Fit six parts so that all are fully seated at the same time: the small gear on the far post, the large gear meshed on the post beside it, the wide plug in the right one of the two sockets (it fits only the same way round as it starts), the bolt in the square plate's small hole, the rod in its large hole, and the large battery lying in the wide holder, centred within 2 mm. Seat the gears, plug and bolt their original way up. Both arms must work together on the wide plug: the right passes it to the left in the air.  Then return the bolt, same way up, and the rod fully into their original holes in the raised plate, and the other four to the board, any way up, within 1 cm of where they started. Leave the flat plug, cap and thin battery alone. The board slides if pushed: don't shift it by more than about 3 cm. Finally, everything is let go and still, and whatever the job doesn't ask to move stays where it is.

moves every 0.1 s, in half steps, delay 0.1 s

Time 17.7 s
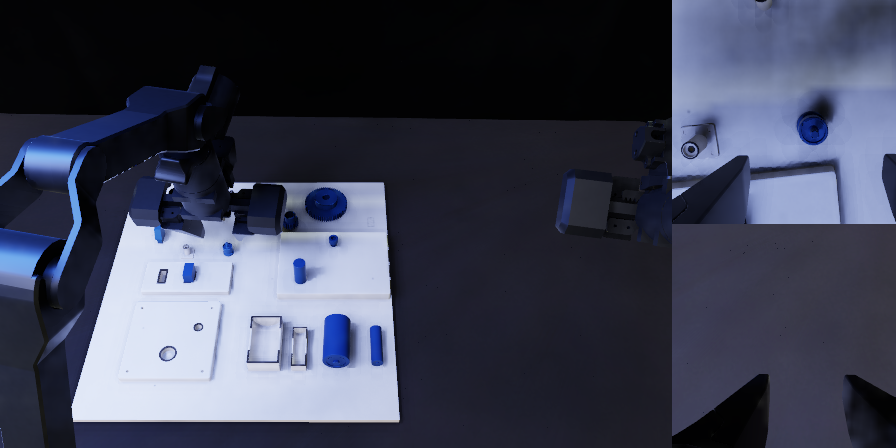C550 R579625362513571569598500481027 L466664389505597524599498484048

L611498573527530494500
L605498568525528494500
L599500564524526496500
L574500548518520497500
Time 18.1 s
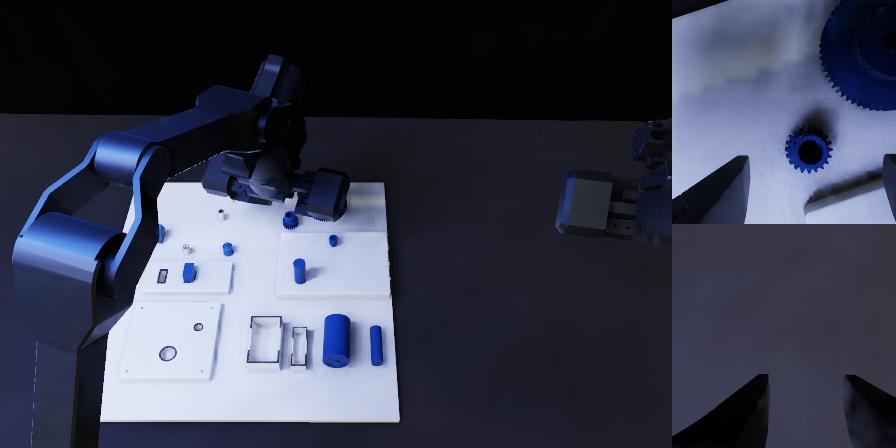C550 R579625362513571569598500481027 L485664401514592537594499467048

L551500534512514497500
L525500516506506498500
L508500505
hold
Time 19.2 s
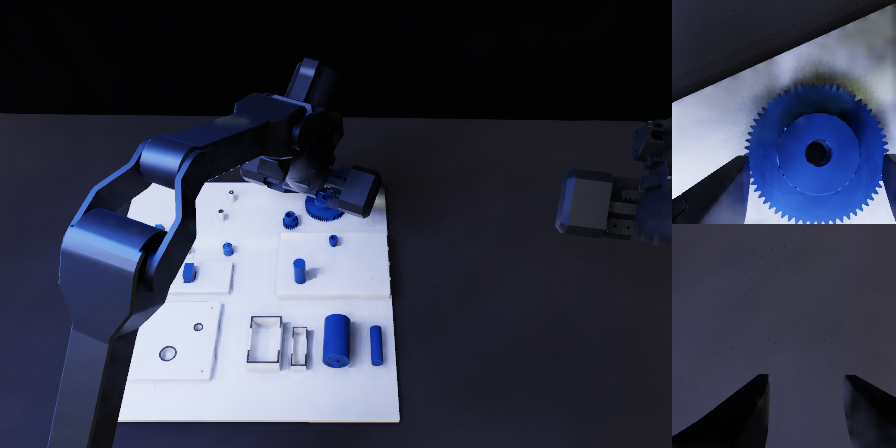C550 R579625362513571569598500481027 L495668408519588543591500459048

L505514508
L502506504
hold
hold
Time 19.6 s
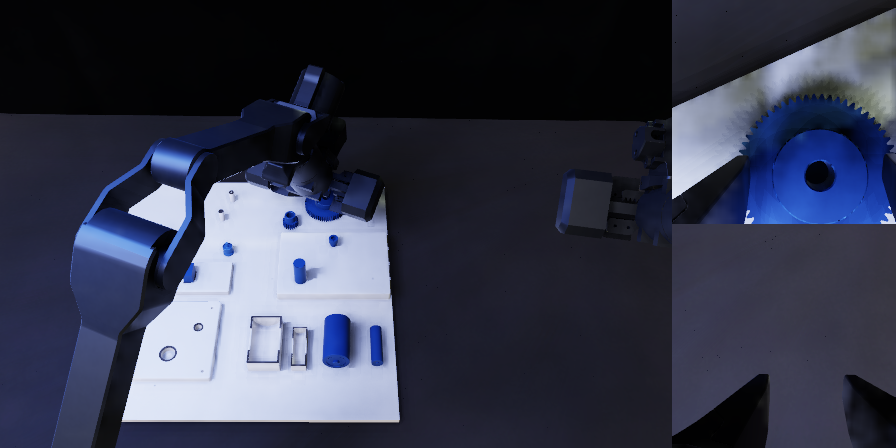C550 R579625362513571569598500481027 L495671410519588543591500459048

L500498502500500498476
L500498502500500498476
L500500500500500500489
L500500500500500500494
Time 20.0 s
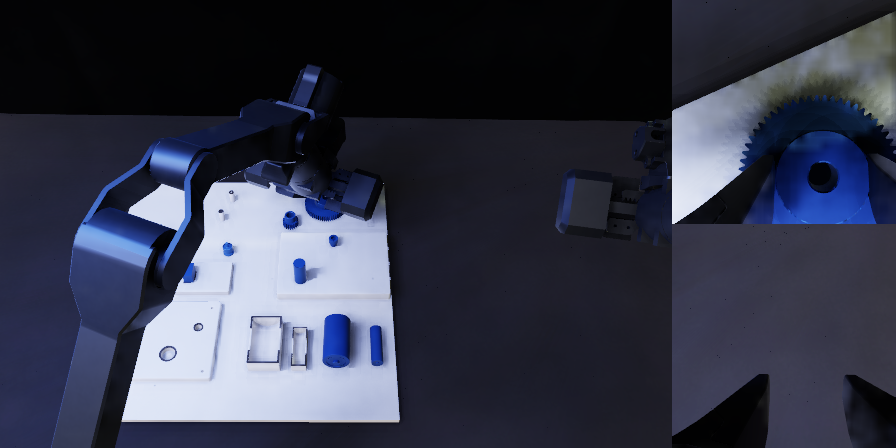C550 R579625362513571569598500481027 L495671410519588543591500459030

L502500498500500500494
L500500500500500500494
L500500500500500500504
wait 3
L496478498
L494458496
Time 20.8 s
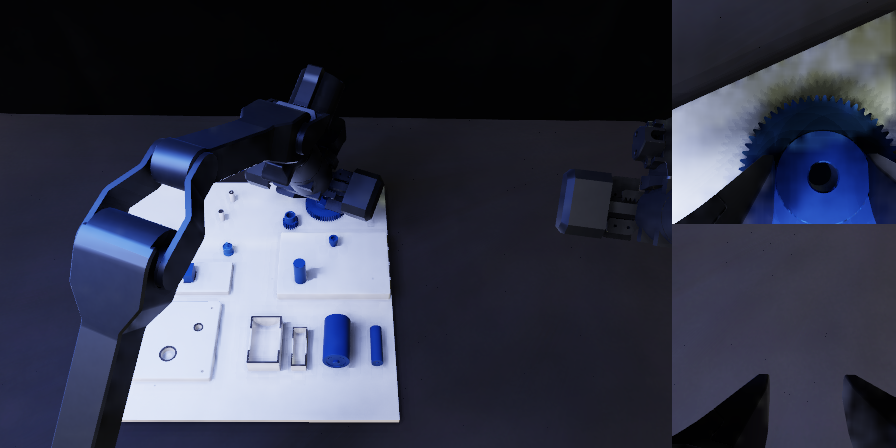C550 R579625362513571569598500481027 L495670410519588543591500459030

L455454484500492502500
L416468473500482502500
L387488463500478500500
L381500461500476500500
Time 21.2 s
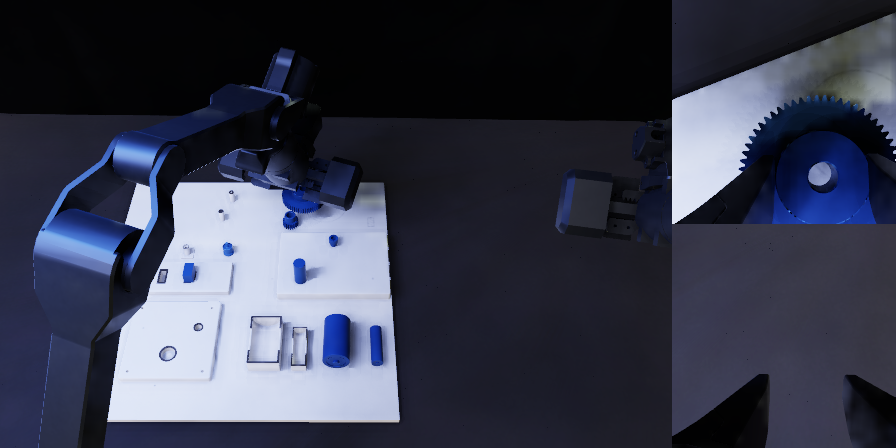C550 R579625362513571569598500481027 L484663406515589544594500466030

L385504463500476500500
L388508465500476500500
L418512473500484500500
L443514482500490500500
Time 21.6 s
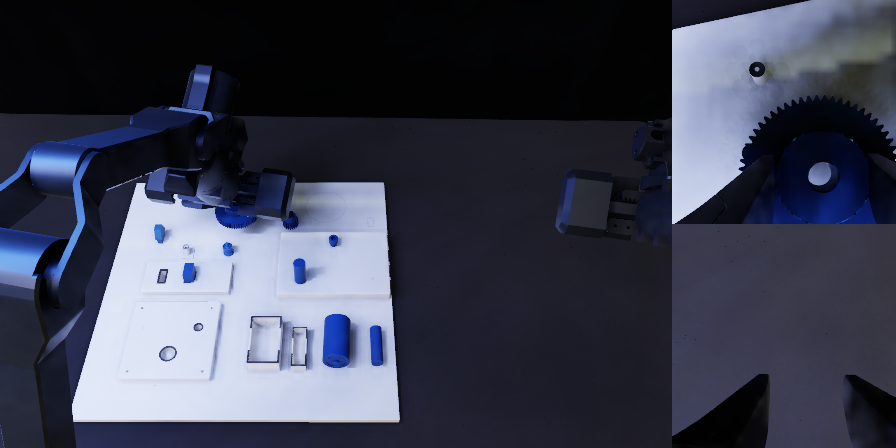C550 R579625362513571569598500481027 L462664399508588546598500482030

L477508492
L492502497
hold
hold
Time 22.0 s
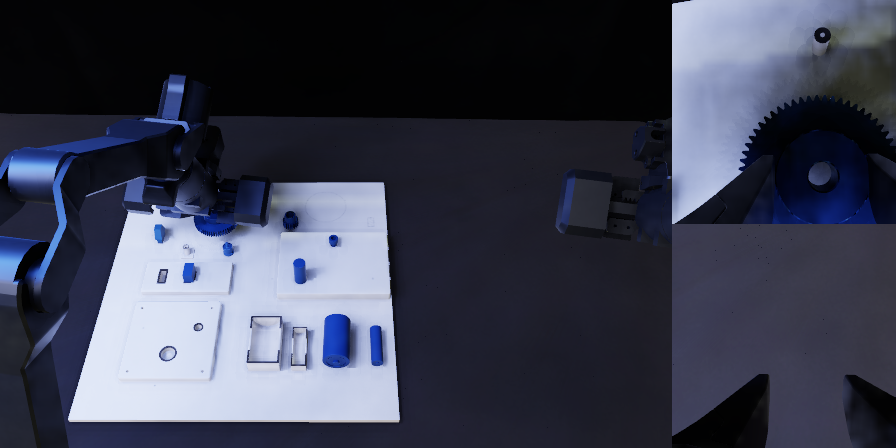C550 R579625362513571569598500481027 L456665398506588546599501485030

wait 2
L499500508
L503500516
L501500512
L501502512
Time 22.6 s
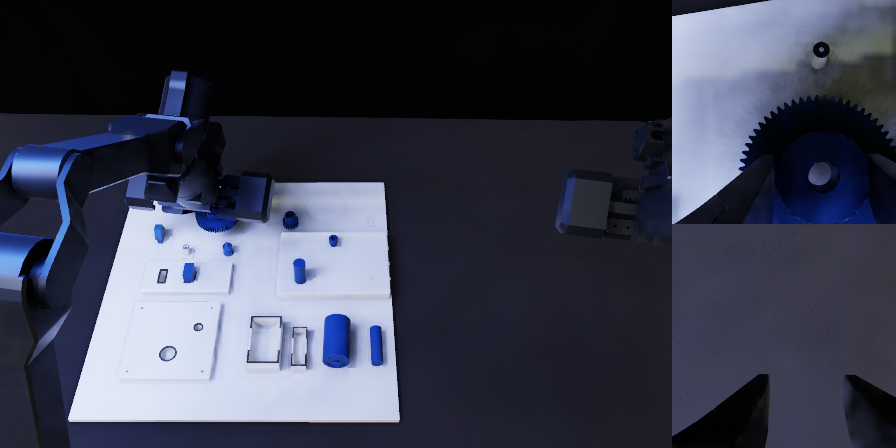C550 R579625362513571569598500481027 L457665400507588547599500485030

L501502516
L501502512
L501504510
L501506512
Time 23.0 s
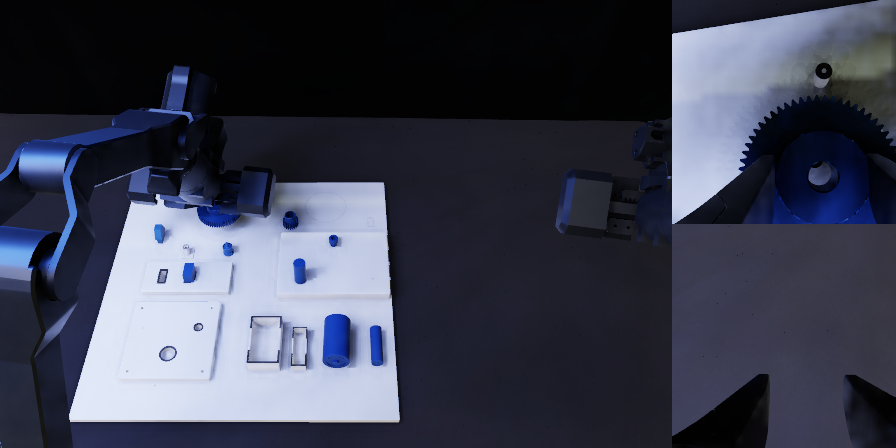C550 R579625362513571569598500481027 L457665402507588546599500485030

L501510508
L500512502
L500518500
L500520500
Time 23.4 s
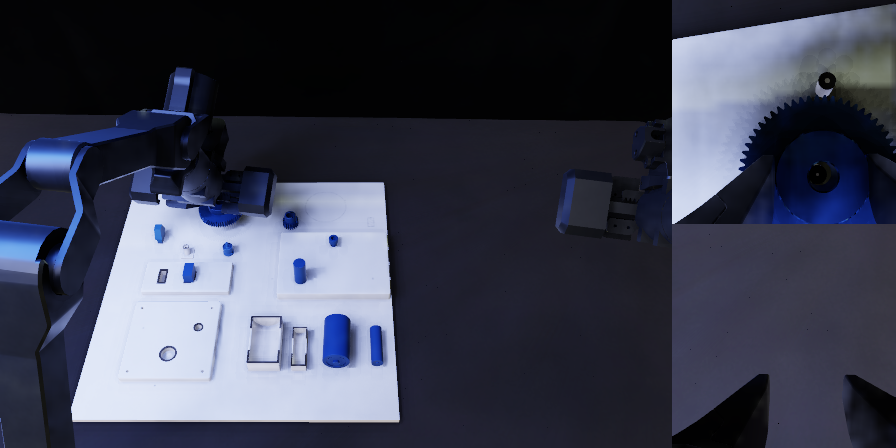C550 R579625362513571569598500481027 L457667404507588546599500485030

L500514500
L500516498
L500518500
L500516500
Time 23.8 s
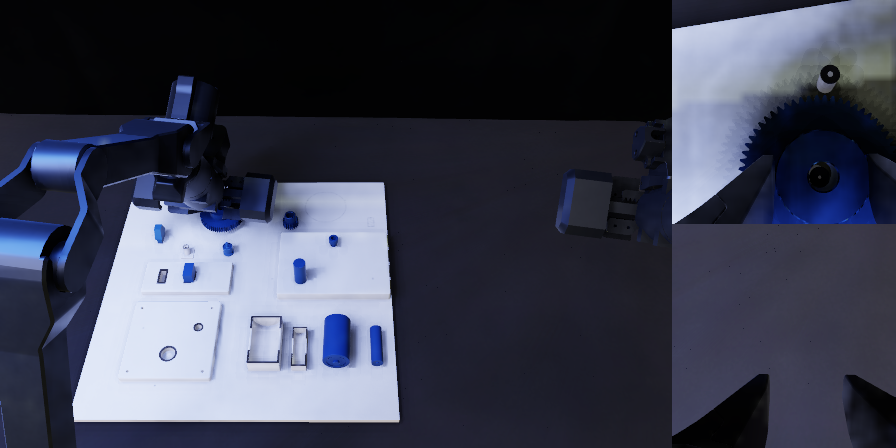C550 R579625362513571569598500481027 L457671404507588546599500485030

L500506498
hold
hold
hold
hold
L500504498
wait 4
L500500500500500500517
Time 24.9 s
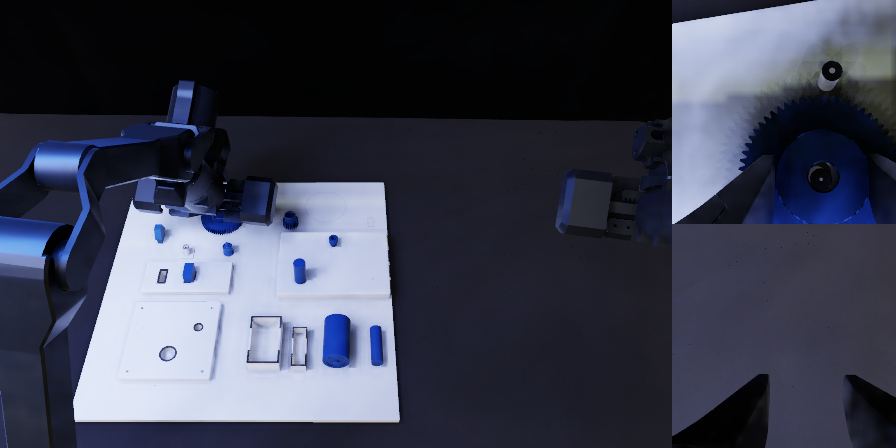C550 R579625362513571569598500481027 L457671404507588547599500485030

L500500500500500500517
L498502500498500500512
hold
hold
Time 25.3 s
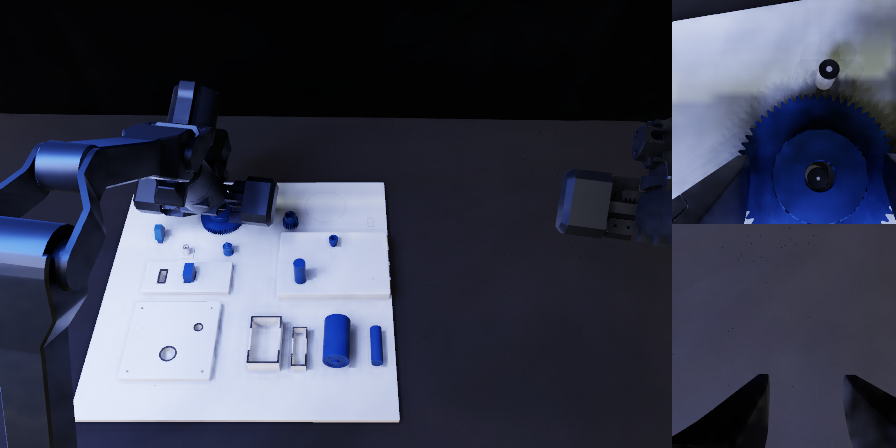C550 R579625362513571569598500481027 L457671404507588546599500485048

hold
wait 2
L500482496
L501464492
L541462487502510500500
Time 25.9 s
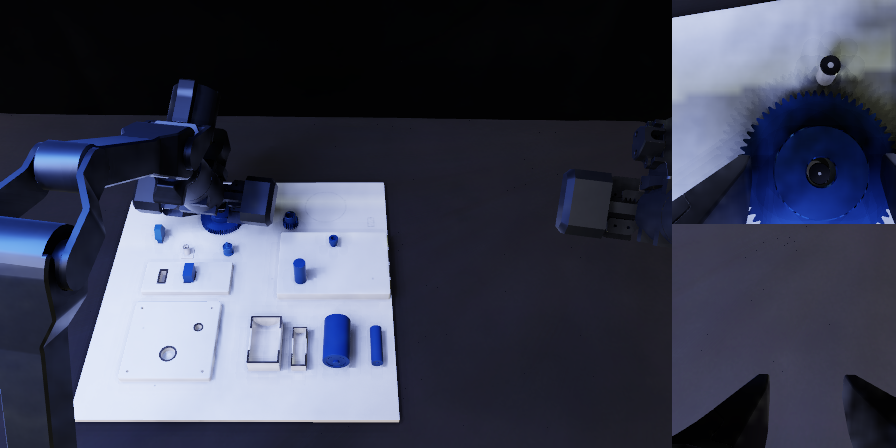C550 R579625362513571569598500481027 L457670403507589545599500485047

L579470484504520500500
L602482482502524498500
L598488484500524498500
L573490490500518498500
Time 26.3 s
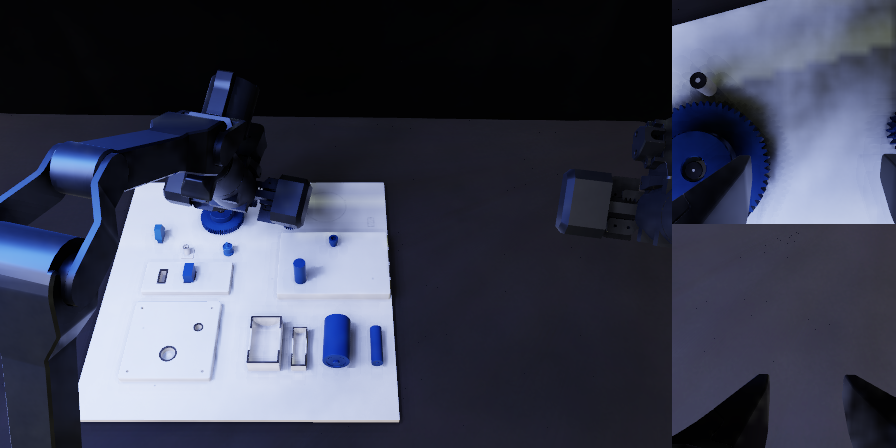C550 R579625362513571569598500481027 L472665399513589545596500472047

L551494492500512500500
L524496498
L508496501
hold
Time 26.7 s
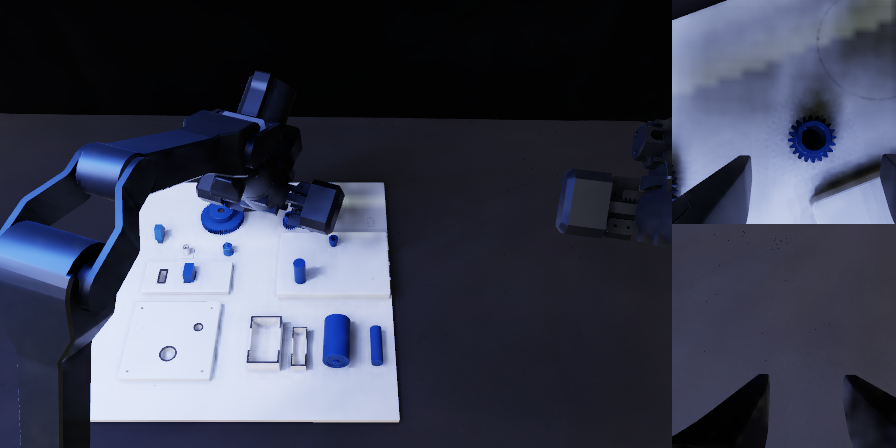C550 R579625362513571569598500481027 L481665398517589543594499465047

hold
L500496502
L500496502
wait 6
L503514508500500500484
L507528515500500500484
L509532517
L509530517502500500505
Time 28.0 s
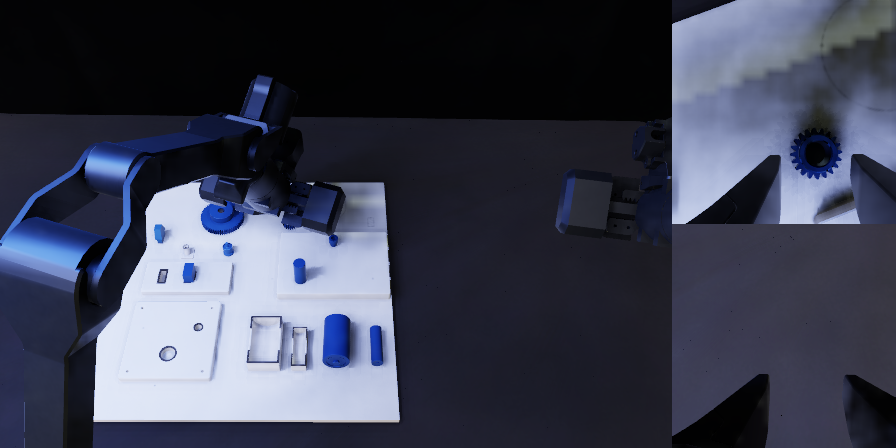C550 R579625362513571569598500481027 L482668399517589543594500465029

L505516510
L502506504
hold
hold
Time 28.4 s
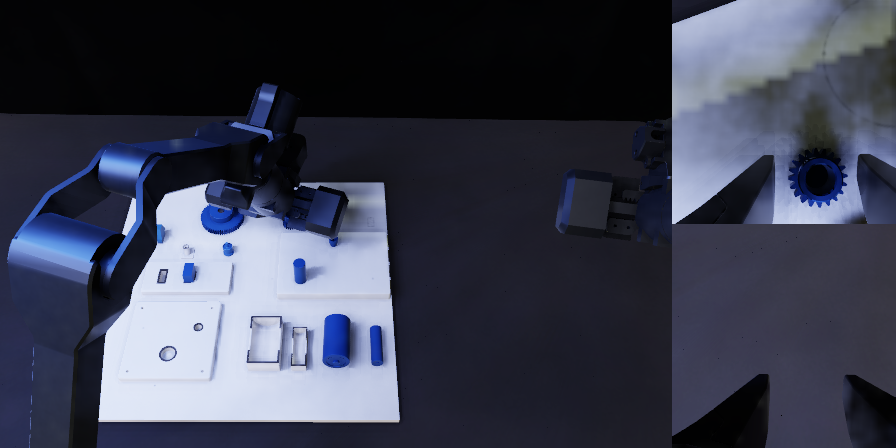C550 R579625362513571569598500481027 L483671401517588544594500465030

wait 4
L500498500500500500478
L500500500500500500478
L500502500500500500491
hold
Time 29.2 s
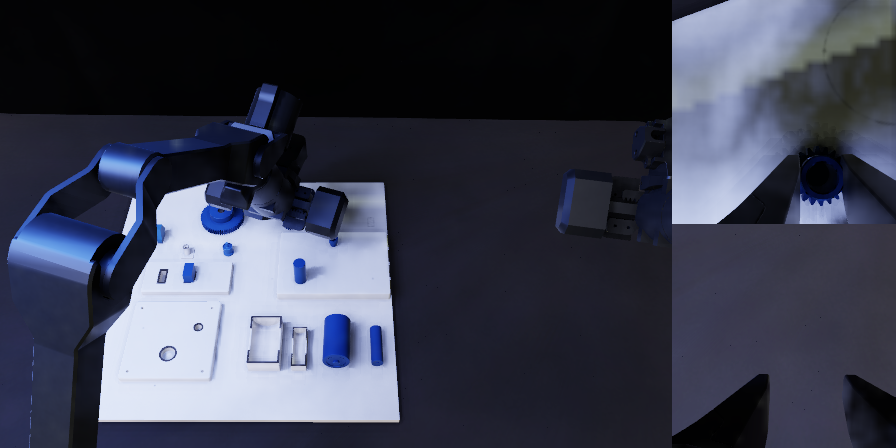C550 R579625362513571569598500481027 L483671401517588544594500465012

hold
hold
L500500500500500500504
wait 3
L498482500
L496460500
L461456511500494500500
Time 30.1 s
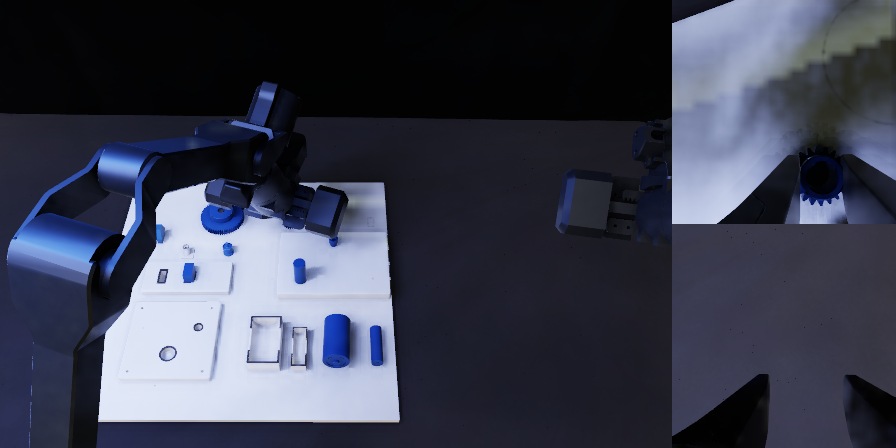C550 R579625362513571569598500481027 L482668401516588544594500465012

L428462522500486500500
L405484531500482500500
L405498531500482500500
L428508522500488500500
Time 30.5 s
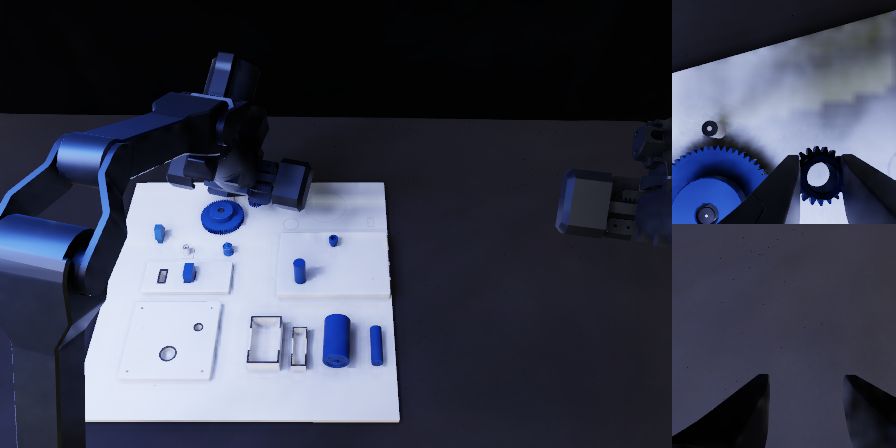C550 R579625362513571569598500481027 L468663406512588545597500475012

L451510516500492500500
L481506509
L494502504
hold
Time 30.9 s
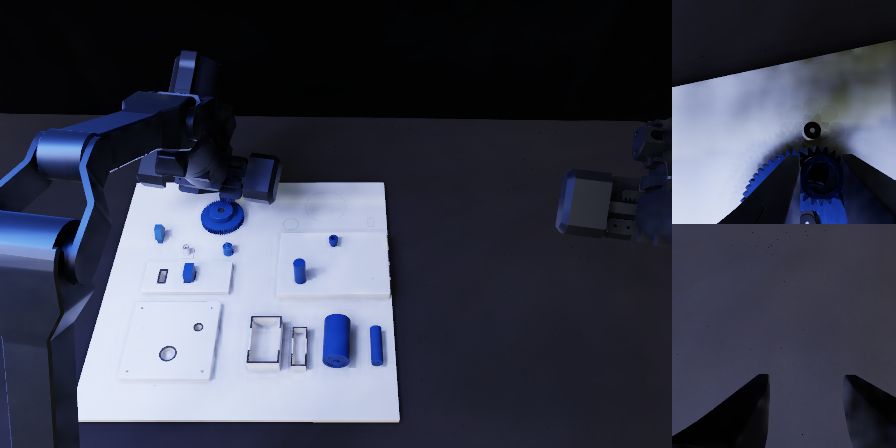C550 R579625362513571569598500481027 L459665408509589546598500480012

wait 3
L501498508
L503502516502502502500
L502502520
L503504518
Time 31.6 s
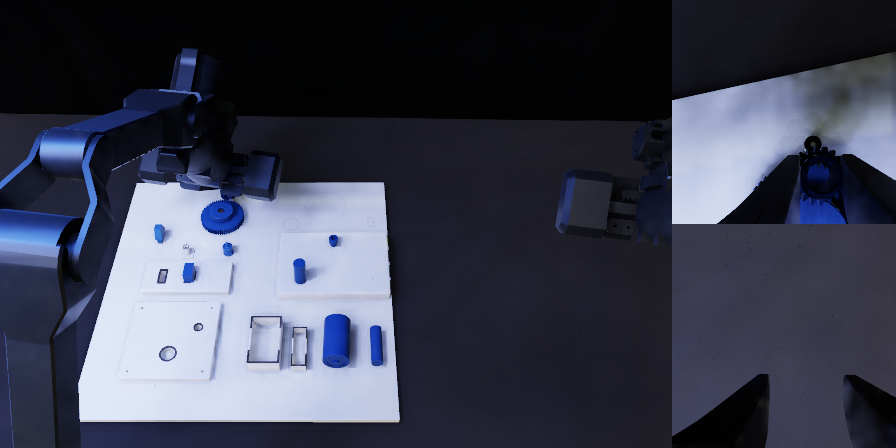C550 R579625362513571569598500481027 L460665410510588546598500479012

L503504514
L501506510500500502500
L502512506
L500514502
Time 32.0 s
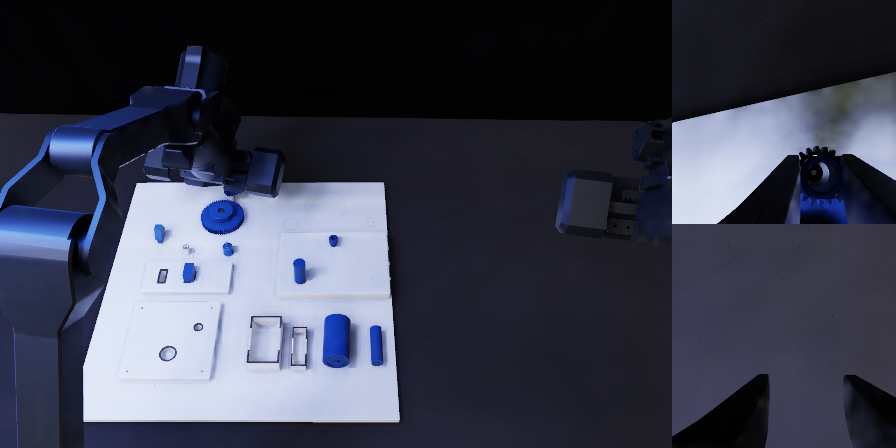C550 R579625362513571569598500481027 L460666413509588546598501479012

L500518500
L500520500
L500520500
L500518500
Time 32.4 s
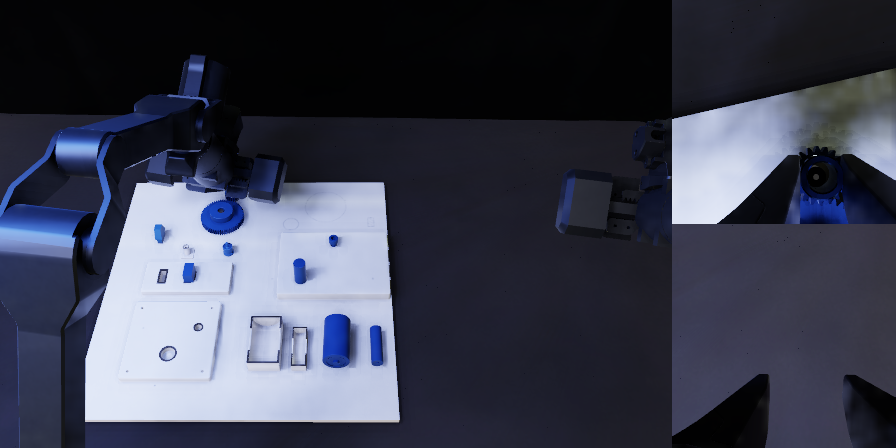C550 R579625362513571569598500481027 L460669413509588546598501479012

L500512500
L500506500
hold
hold
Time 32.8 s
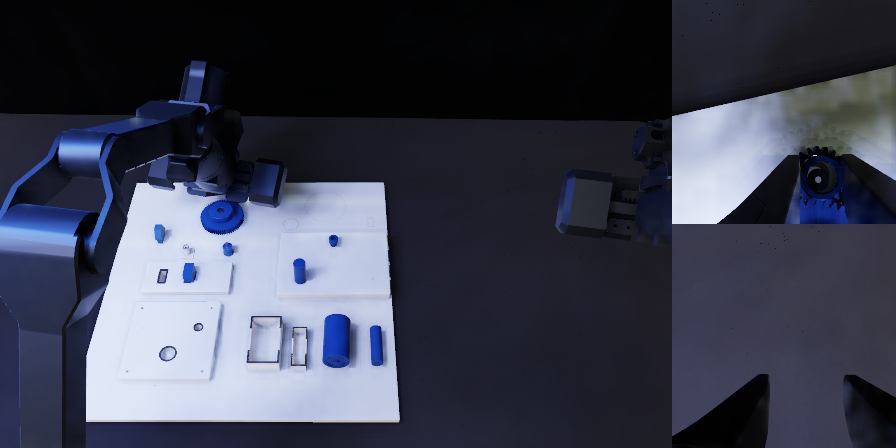C550 R579625362513571569598500481027 L460671413509588546598501479012

hold
L500502500500500500517
L500502500500500500517
L500502500498500500511
hold
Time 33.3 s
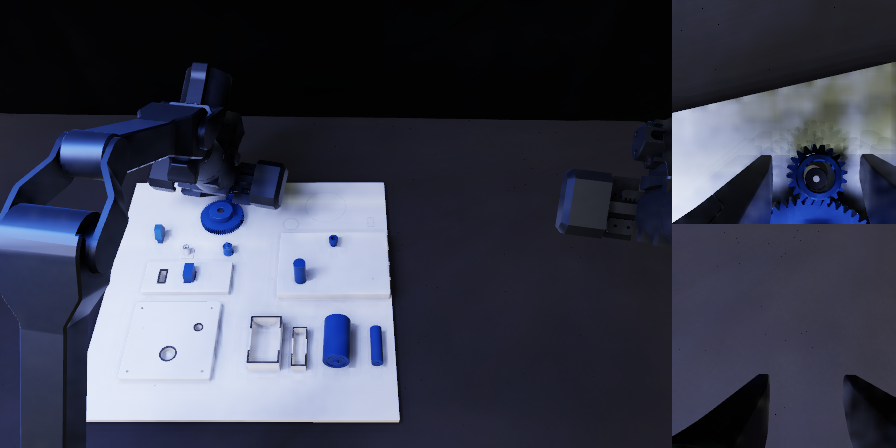C550 R579625362513571569598500481027 L460672413509588546598501479030

hold
hold
hold
L502476494
L505452486
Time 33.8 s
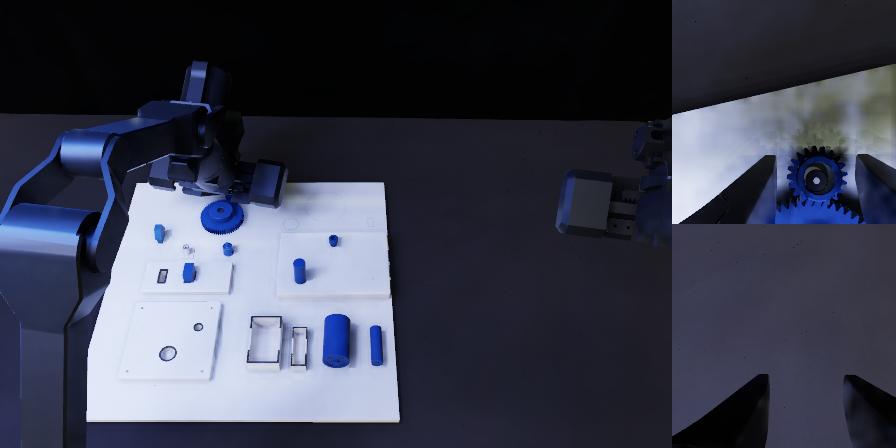C550 R579625362513571569598500481027 L460671413509589545598501479028

L545450461496510502500
L585464438488520503500
L612488425484526505500
L614498423482526505500
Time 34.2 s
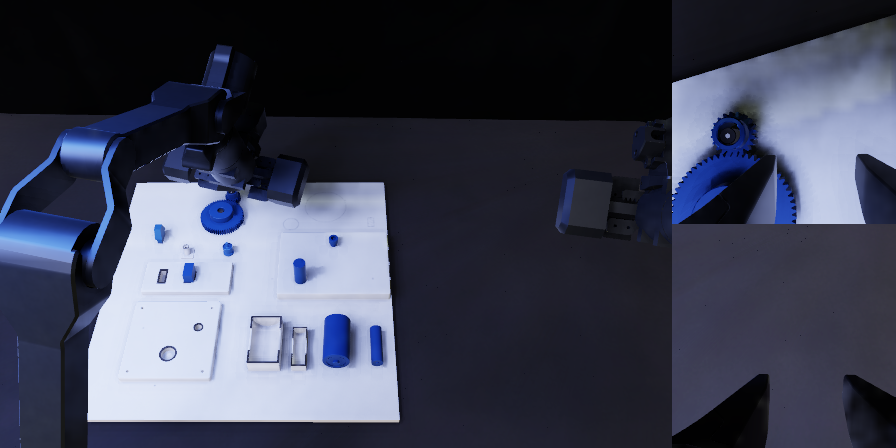C550 R579625362513571569598500481027 L471663404511591540595502470028

L614502423484526505500
L612502423484524505500
L584518450488518503500
L554534476492510501500
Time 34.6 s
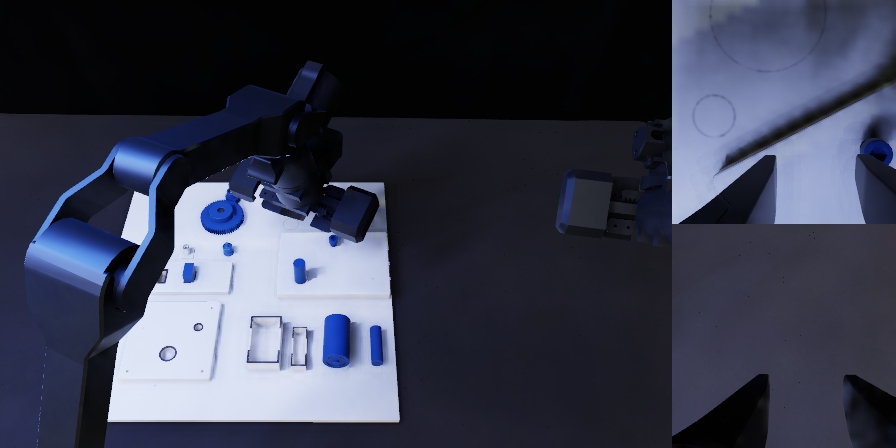C550 R579625362513571569598500481027 L494663389515595528589500453028

L522540498
L512534505
L504518506
L500506502
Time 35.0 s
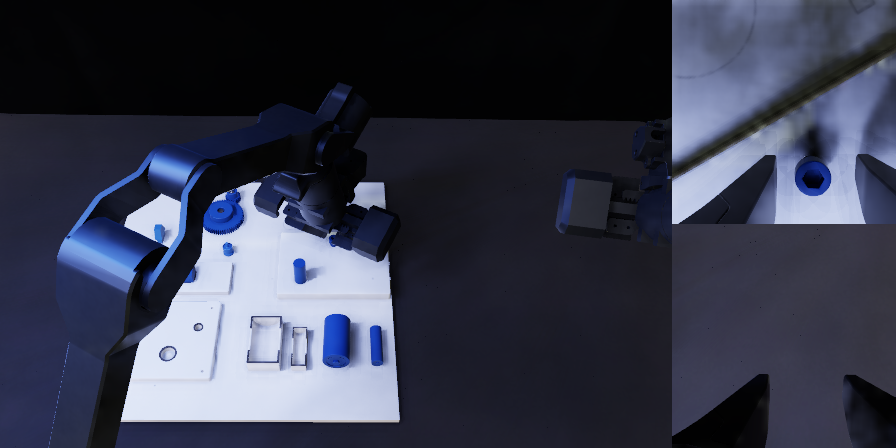C550 R579625362513571569598500481027 L499670388515596525587499451028

hold
hold
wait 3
L500500500502500500478
L500500500500500500478
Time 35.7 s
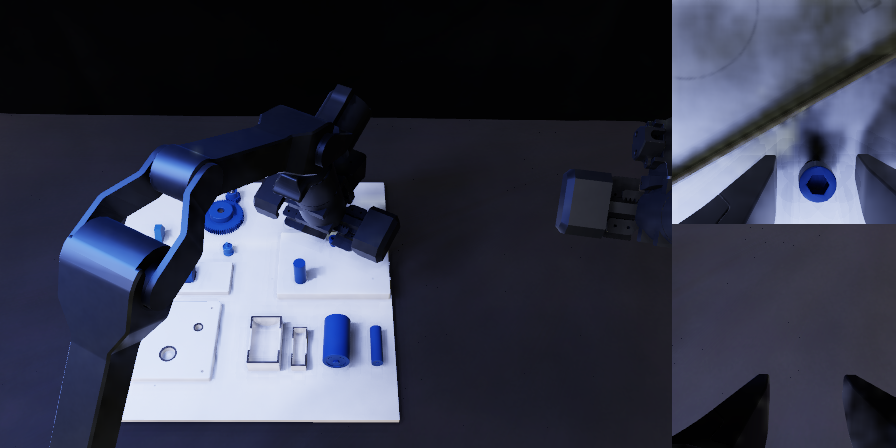C550 R579625362513571569598500481027 L499670388515596525587499451022

L500500500500500500491
hold
hold
hold
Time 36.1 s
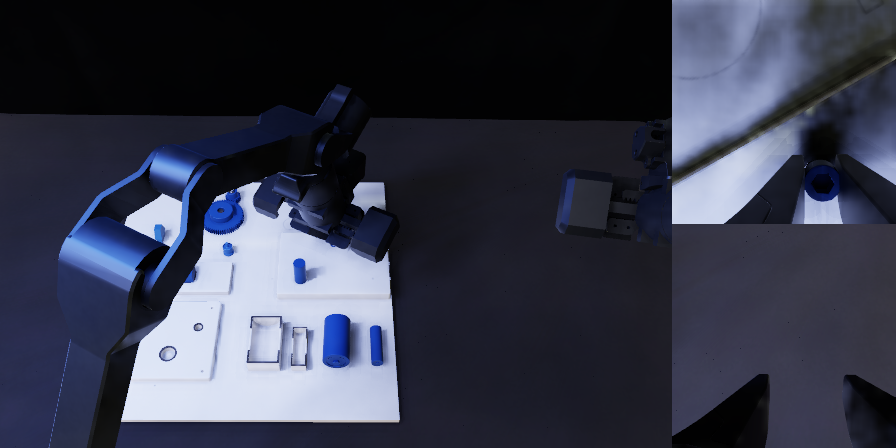C550 R579625362513571569598500481027 L498670388514596525587500451009

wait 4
L500476500
L500454498
L492432495
L485424487
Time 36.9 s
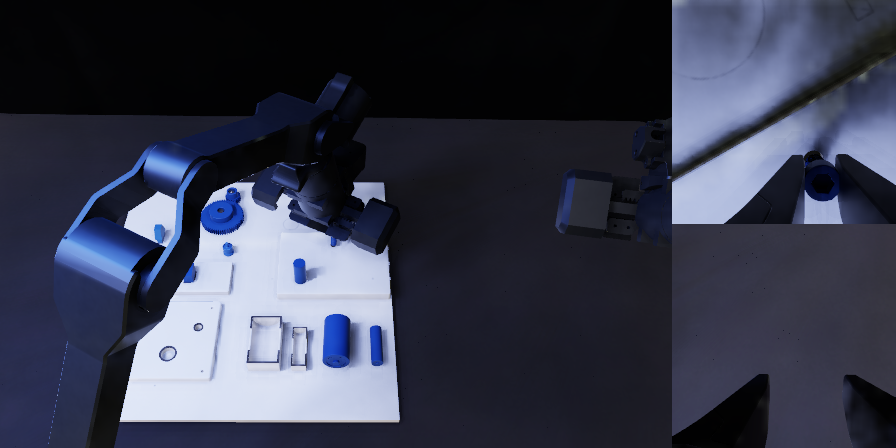C550 R579625362513571569598500481027 L498664388514596525587500451009

L451448458494492502500
L417474433488482503500
L398496418486478505500
L396502418488480505500
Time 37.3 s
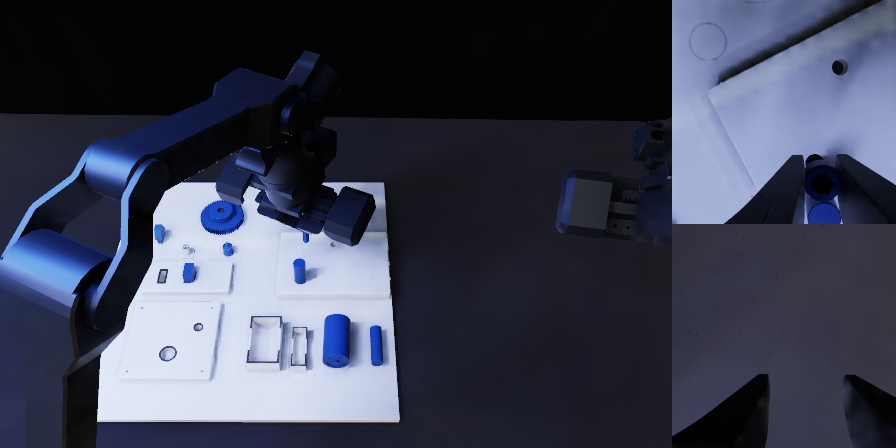C550 R579625362513571569598500481027 L484655377510597520592499460009

L394506415490480505500
L394506417490480505500
L406528424490482503500
L417550433490484503500
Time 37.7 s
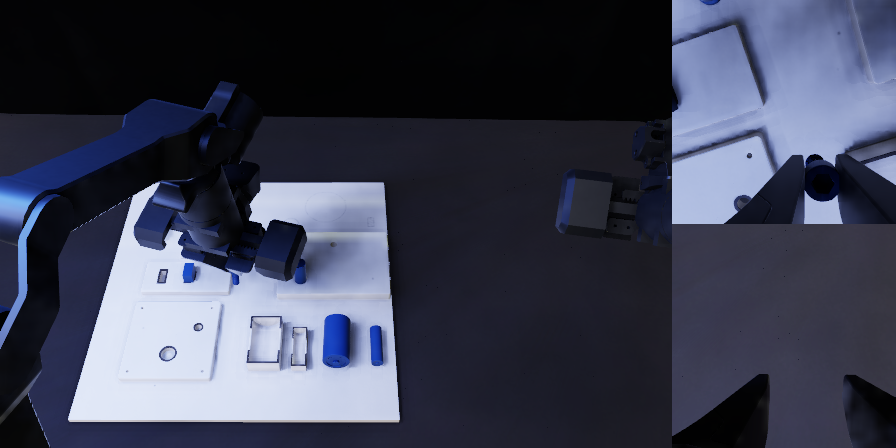C550 R579625362513571569598500481027 L466656363506599515596499472009

L447558456494490504500
L472550478
L490526493
L496508498
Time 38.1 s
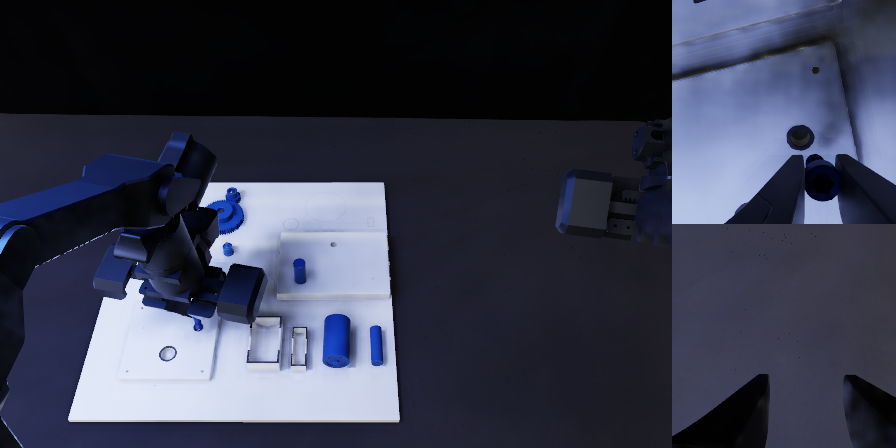C550 R579625362513571569598500481027 L455666355503599512597499478009

hold
hold
hold
L498506506
L495510512
